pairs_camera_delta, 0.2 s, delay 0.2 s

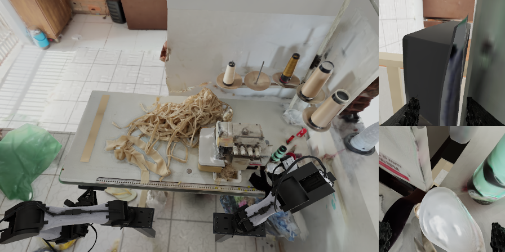R 395 204 1000, -35 -20 92, 89 -38 26, 83. L -456 308 1037, -1 -71 70, 0 -70 -71, 40. Camera 1000, 1 -52 -86

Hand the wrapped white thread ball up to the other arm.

R: position x=-3 y=+0 z=+17 rotation rx=+0.4 ry=+1.1 rz=+0.2 grip=-1 | L: position x=+0 y=+0 z=+0 grip=-1
